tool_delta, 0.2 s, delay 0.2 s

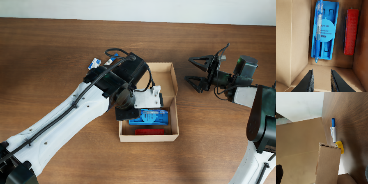R 204 721 410, -90 14 42, 5 98 -21, 98. L 2 662 239, 26 96 12, 11 10 -99, 20. Camera 811, 2 91 40, 100 -2 0

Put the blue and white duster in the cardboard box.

R500500500500500500501 L456487474506504475505
